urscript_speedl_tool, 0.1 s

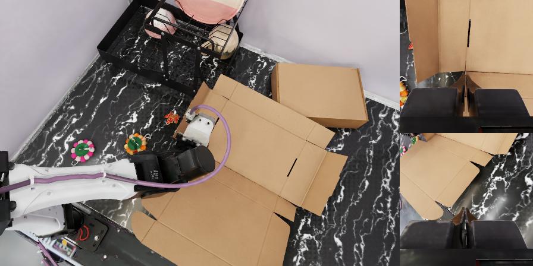R 251 601 -112, -35 57 74, 88 46 6, 0. L -11 677 206, 34 64 69, 90 -2 -43, 1. Camera 750, -1 94 35, 100 1 0

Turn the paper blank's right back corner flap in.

speedl(in_tool([-0.076, -0.015, 0.055, 0.09, 0.00, 0.08]), a=5) # right
rq_move(255) # right
speedl(in_tool([-0.048, -0.024, -0.048, -0.04, -0.27, 0.03]), a=5) # left
rq_move(255) # left
